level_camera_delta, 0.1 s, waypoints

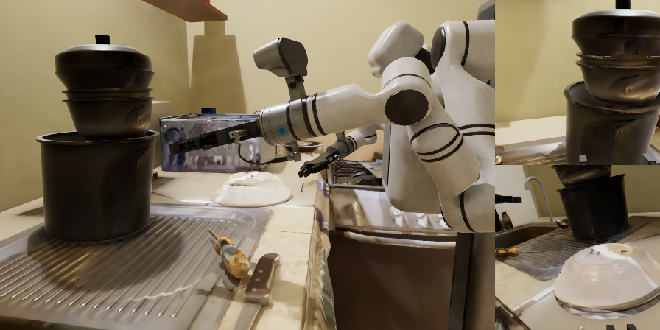R 161 225 1072, -73 30 -61, -59 19 79, 16. L -94 80 612, -87 25 43, 45 -1 90, 62. Camera 262, 0 18 98, 100 1 0

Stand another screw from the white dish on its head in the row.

R479466488508498450501
